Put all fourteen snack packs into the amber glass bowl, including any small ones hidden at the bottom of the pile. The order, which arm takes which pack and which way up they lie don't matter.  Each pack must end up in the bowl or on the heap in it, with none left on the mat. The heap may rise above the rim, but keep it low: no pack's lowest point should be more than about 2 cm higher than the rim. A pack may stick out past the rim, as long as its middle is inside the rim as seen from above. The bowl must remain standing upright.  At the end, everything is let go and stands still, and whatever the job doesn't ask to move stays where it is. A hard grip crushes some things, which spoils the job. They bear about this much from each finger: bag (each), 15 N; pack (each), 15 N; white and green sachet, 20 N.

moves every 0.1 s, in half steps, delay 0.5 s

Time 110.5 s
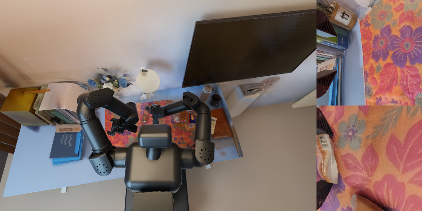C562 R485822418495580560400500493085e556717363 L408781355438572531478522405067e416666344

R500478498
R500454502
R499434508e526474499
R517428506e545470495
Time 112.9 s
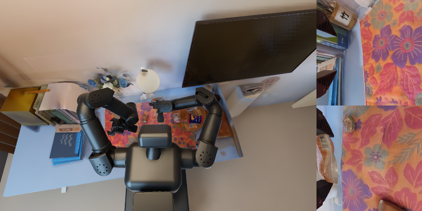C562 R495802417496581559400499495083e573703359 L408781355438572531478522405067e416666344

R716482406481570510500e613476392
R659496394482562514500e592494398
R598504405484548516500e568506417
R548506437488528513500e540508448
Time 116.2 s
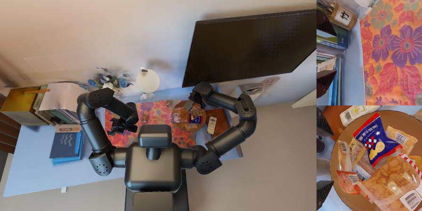C562 R573785402526596513427511568085e607687331 L408781355438572531478522405067e416666344

R478510554508480497500e474498531
R444520596514458498500e449500558
R408536614514440498500e426510580
R367556605510428499500e407528592
R336578575502422502500e393544592
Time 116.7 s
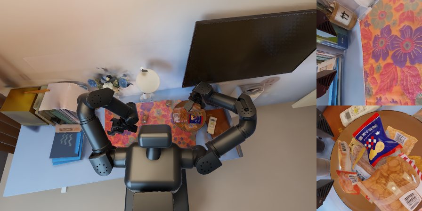C562 R573785402526595514427511567082e606687332 L408781355438572531478522405067e416666344

R325594534493426505500e388558582
R337594495487436507500e396562564
R370580475485450506500e416558545
R420552477489470505500e445540524
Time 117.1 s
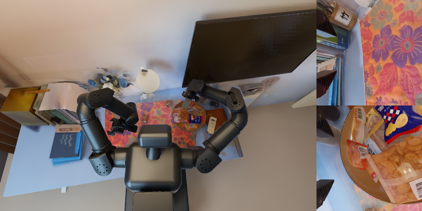C562 R559790421519593531409506540082e596688343 L408781355438572531478522405067e416666344

R467524490496490502500e477518509
R492506499
hold
hold
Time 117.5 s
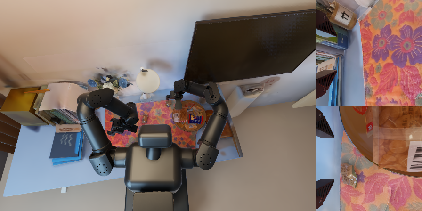C562 R526807427499595532400502491082e577697357 L408781355438572531478522405067e416666344

hold
R500504500500502500495
R500510502500506500495
R500514502500508500494
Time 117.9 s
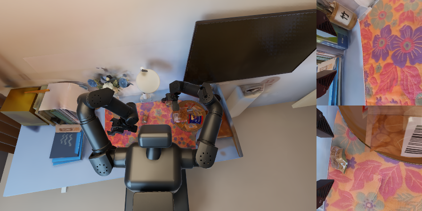C562 R519812425495596528402500482082e571702360 L408781355438572531478522405067e416666344

R500514500500506500494
R500512500498506500494
R500512500498506500494
R500512502500506500494
R500514502500506500495
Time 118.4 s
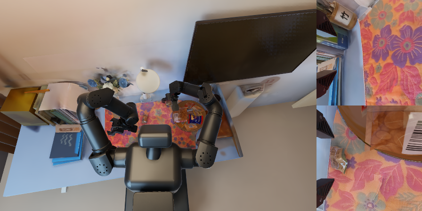C562 R519813425496596529401500485078e571702360 L408781355438572531478522405067e416666344

R500518502500504500494
R500524502500502500494
R500526502500500500494
R500528502500500500494
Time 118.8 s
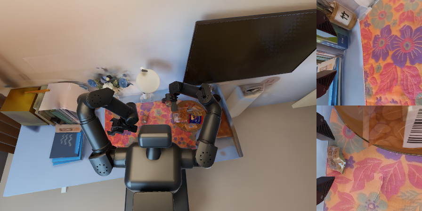C562 R519815426497596528401500490071e570704360 L408781355438572531478522405067e416666344

R502518502500500500494
R502508500500500498494
R502500500500500498494
R500500498500500500494
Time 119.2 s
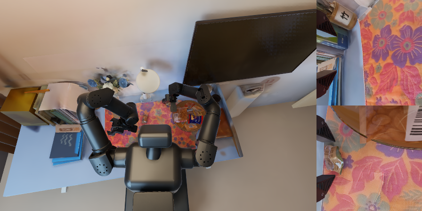C562 R519818426497596529400500492065e569706361 L408781355438572531478522405067e416666344

R502500498500500500494
R502500498500500500494
R502500500500500500494
R502500500500500500494
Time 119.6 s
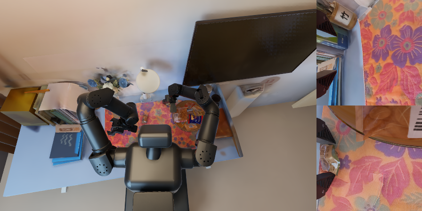C562 R519821427498596529400500492058e568708361 L408781355438572531478522405067e416666344

R500500500500500500494
R500500500500500500494
R500500500500500500495
R500500500500500500507
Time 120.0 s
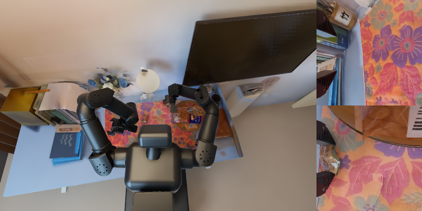C562 R519821427498596529400500492051e568708361 L408781355438572531478522405067e416666344

R500490500
R500478500
R500454502
R498438502
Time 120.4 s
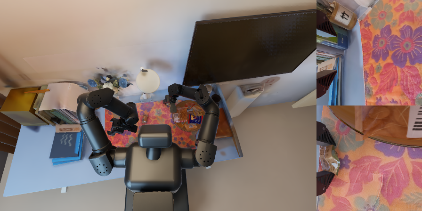C562 R519821427498596529400500492050e568708361 L408781355438572531478522405067e416666344

R503422478502500498500
R508418449502500496500
R508414434502500496500
R508414434502500496500
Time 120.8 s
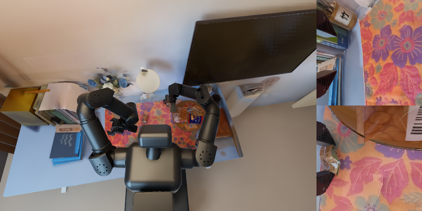C562 R520819426498596528400500492050e569706360 L408781355438572531478522405067e416666344

R508414434502500496500
R510414435503500494500
R509414437505498495500
R509414437504498496500
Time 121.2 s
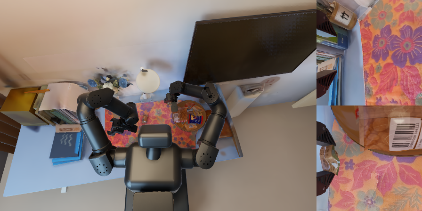C562 R522805419501596529400503493050e577697357 L408781355438572531478522405067e416666344

R504446462
R497478492
hold
hold
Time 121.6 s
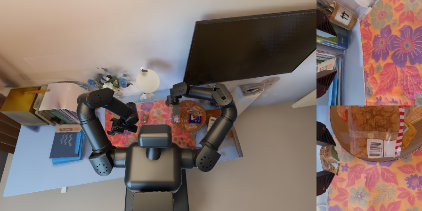C562 R525789406506595530401508494050e586688350 L408781355438572531478522405067e416666344

hold
R506506487496506498500e498494498
R526522451488518497500e499480490
R557542408481534492500e503462478
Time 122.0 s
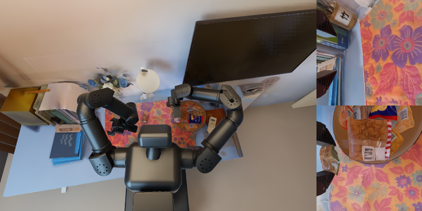C562 R525780399506595531401509493050e591683344 L408781355438572531478522405067e416666344

R591550376476548485500e506452468
R613546362474552479500e506452464
R613532374478548477500e506458464
R580516415488534482500e505472474
R536504464495514491500e501486488
R507500491
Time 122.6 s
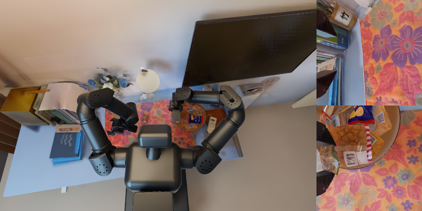C562 R533786387514597519401512511050e592678342 L408781355438572531478522405067e416666344

hold
hold
hold
R500510500
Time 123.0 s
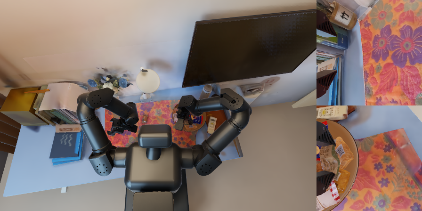C562 R551792366529596501411527536050e593672337 L408781355438572531478522405067e416666344

R500522500
R502530498
R502532498
R500532500
R500532500
R500532498
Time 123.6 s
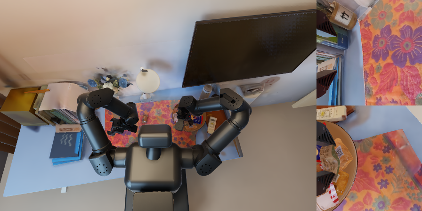C562 R551793365529596501411527536049e592672337 L408781355438572531478522405067e416666344

R502532498
R502532498
R502530498
R500518498500500500514
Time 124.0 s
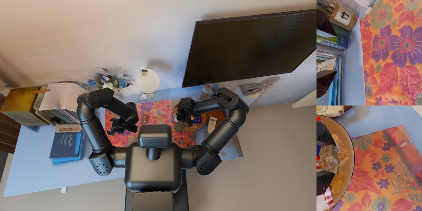C562 R551799365529596501411527536049e590674340 L408781355438572531478522405067e416666344

R500506498500500500513
R500496500500500500510
R500490500
R500456500
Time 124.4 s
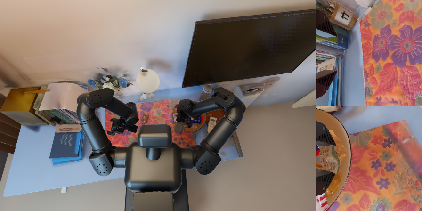C562 R551805365529596501411527536049e589677343 L408781355438572531478522405067e416666344

R500424500
R484430502506504503495
R470450500512510503495
R478476495508506503495
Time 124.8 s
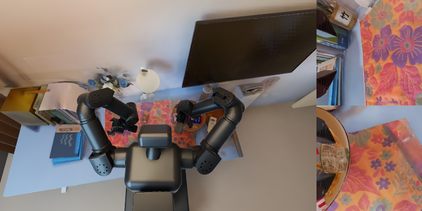C562 R551806365530596501411527536061e589678344 L408781355438572531478522405067e416666344

R492490499
hold
hold
hold
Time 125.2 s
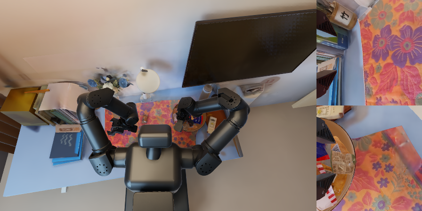C562 R550794365529596501412526540060e591672338 L408781355438572531478522405067e416666344

R496502498e498502502
R482508496497504506500e497504506
R463514492494508513500e495508511
R444520494494512519500e492512515
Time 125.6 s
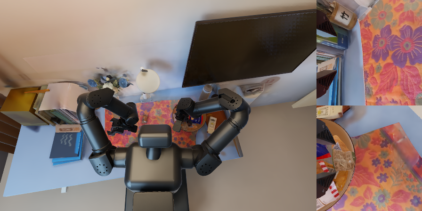C562 R548792365528596503412525541056e591671337 L408781355438572531478522405067e416666344

R426524491493518525500e490516521
R412526492493522529500e489522523
R402524495492526533500e487526527
R392524497492532535500e485530528
R387520505492538537500e484534530
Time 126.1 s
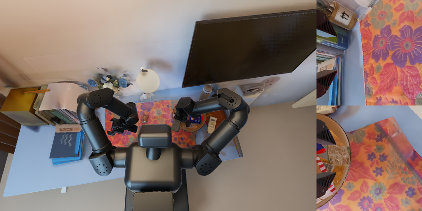C562 R543794363522598500413520545056e591672339 L408781355438572531478522405067e416666344

R382518510492540537500e482540532
R385514519492544535500e482544532
R390512525490548533500e480548532
R398512532490552531500e480550530
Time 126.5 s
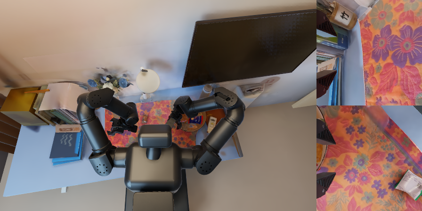C562 R524799362498600493419503559056e588677343 L408781355438572531478522405067e416666344

R411514538491554525500e479552528
R425518536490556521500e479554526
R438520535488556517500e479554522
R454526531486554513500e482556520
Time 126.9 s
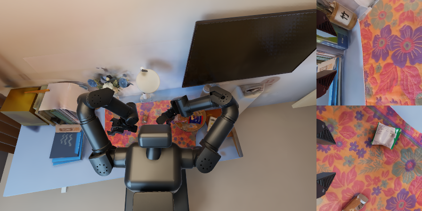C562 R500802365469595493443488582056e585684349 L408781355438572531478522405067e416666344

R467530526487552507500e482556516
R478534518486550502500e482554514
R485534508486546500500e482552512
R496534502484540496500e485548508
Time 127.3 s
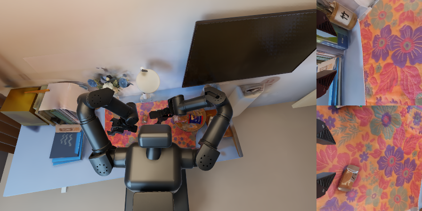C562 R483804374452588504483487598056e581694354 L408781355438572531478522405067e416666344

R501534494485536494500e485544506
R501530490487532494500e487540505
R504526484487524494500e490534503
R504520484489518495500e492528501
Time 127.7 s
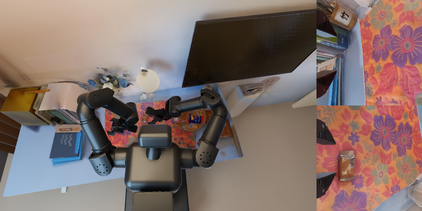C562 R478810380452586515522495598056e578704357 L408781355438572531478522405067e416666344

R503514490491514495500e492520501
R499510492494508497500e494512501
R498504498e496506500
hold
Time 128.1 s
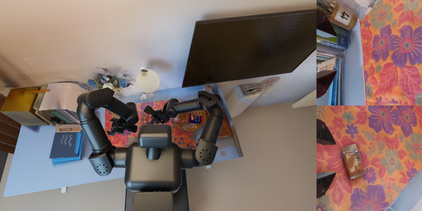C562 R479816379460590517545503589056e575712358 L408781355438572531478522405067e416666344

hold
hold
hold
R491498505500504502500e496502502
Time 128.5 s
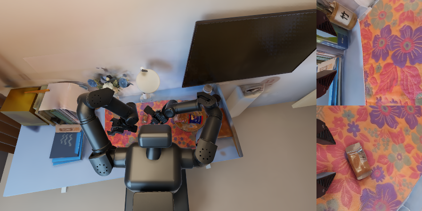C562 R480819377464592516553506585056e574716359 L408781355438572531478522405067e416666344

R473490521500516504500e485506504
R453480541501532506500e471510509
R439472557501546508500e456514511
R440472563497556508500e448518510
R450476563491566505500e441522509
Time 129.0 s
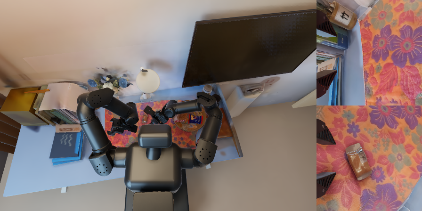C562 R479819377464592516553506584056e574716359 L408781355438572531478522405067e416666344

R464484548484572498500e437524507
R481492524477574493500e433526504
R492498499471570489500e436524501
R503504476470562484500e442522499
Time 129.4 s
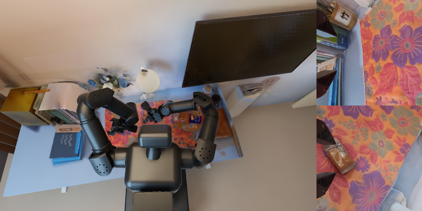C562 R471814387466591526574509567056e567718360 L408781355438572531478522405067e416666344

R502504462470550484500e450520496
R501502458473538489500e462516496
R499500472483522494500e478508497
R499500488494508497500e490504499
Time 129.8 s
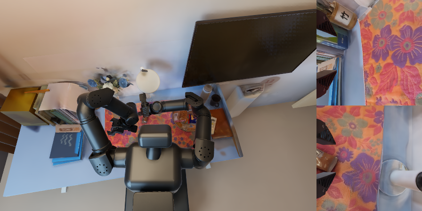C562 R466812394484595527597511519056e555723362 L408781355438572531478522405067e416666344

hold
hold
hold
hold
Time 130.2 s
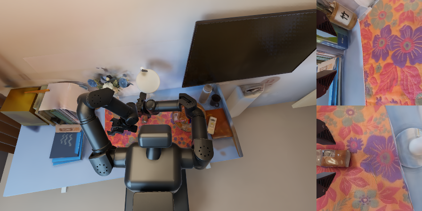C562 R467812388500599510599501485056e546726361 L408781355438572531478522405067e416666344

R498510500
R496518500
R498526500498502500500
R500526500
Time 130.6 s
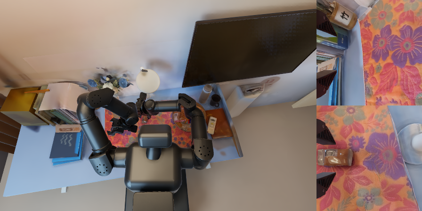C562 R468812387501600509599500483056e546727361 L408781355438572531478522405067e416666344

R502526500500502500495
R502528500500500500495
R502528500500500500494
R502528502500500498495e495524493
R502518500500500498494e497520494
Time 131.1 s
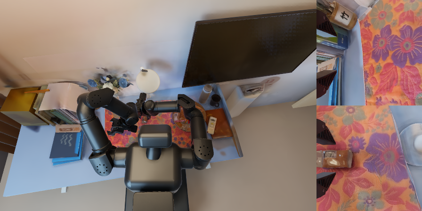C562 R467815387501600508598500482056e544728361 L408781355438572531478522405067e416666344

R500508498498500500494
R500500500500500500494
R500500502500500500494
R500500500500500500494
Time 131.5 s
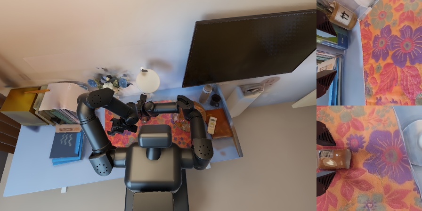C562 R467820387501600509598500482051e544730360 L408781355438572531478522405067e416666344

R500500500500500500494
R500500500500500500494
R500500500500500500494
R500500500500500500494
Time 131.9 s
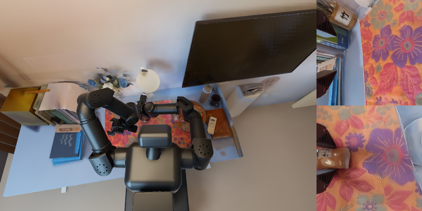C562 R467822387502600508598500482044e543733359 L408781355438572531478522405067e416666344

R500500500500500500495
R500500500500500500495
R500488500500500500507
R500476500
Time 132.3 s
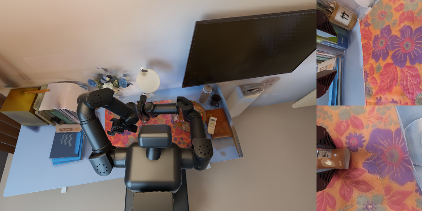C562 R467822387502600508598500482038e543733359 L408781355438572531478522405067e416666344

R500454502
R500438502
R504448496504500504500
R511464491507498509500
R511486493504498504500
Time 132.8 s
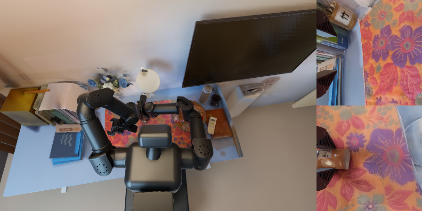C562 R467821386502600508598500483037e544732359 L408781355438572531478522405067e416666344

R504494498
hold
hold
hold
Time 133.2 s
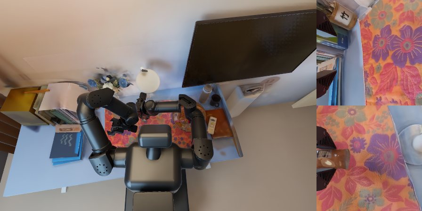C562 R467811386500600509598502483037e547728361 L408781355438572531478522405067e416666344

R500498500499498506500e518508498
R507498495500492520500e560528489
R521496490500486534500e608552472
R543490491503484541500e639562452
R561482495509486539500e642556436
R569480494511490529500e624540434
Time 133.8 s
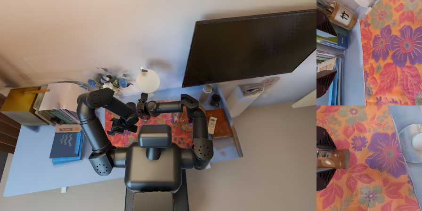C562 R468810385498599510599504484037e552729360 L408781355438572531478522405067e416666344

R553486492508494515500e580524451
R523494495503498506500e533510478
R502500496
hold
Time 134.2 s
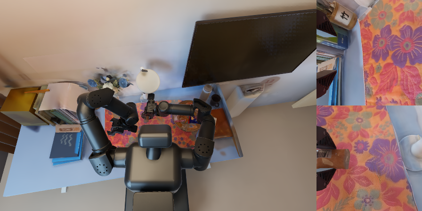C562 R473808385474596512596527495037e570737355 L408781355438572531478522405067e416666344

hold
hold
R505498505504498498500e504496500
R520490520510492497500e514482500
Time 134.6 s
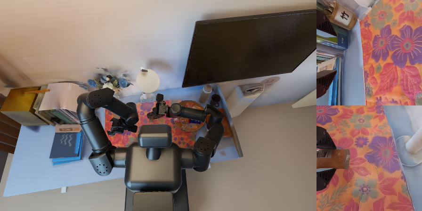C562 R481805384463592516593537500037e585741347 L408781355438572531478522405067e416666344

R538480539521484494500e528462501
R562470558529476491500e543444497
R583464562534470488500e553430492
R605458563534468482500e560420483
R627456553531466475500e564416473
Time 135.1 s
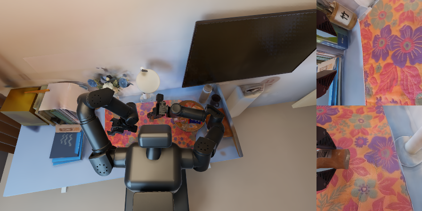C562 R482805385463592517593537502037e586740346 L408781355438572531478522405067e416666344

R646456543525466473500e565416461
R663458531520470470500e564420449
R676462514512476467500e559430440
R675466498506482468500e554442436
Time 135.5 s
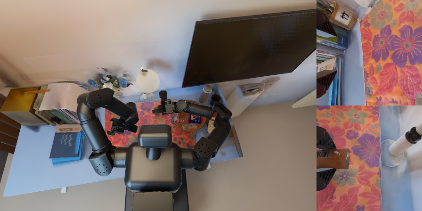C562 R495799394465589528592528527037e594730345 L408781355438572531478522405067e416666344

R669468485501488472500e546454435
R652472475497492475500e539468438
R626476472494496479500e528478449
R593482477496500485500e521486462
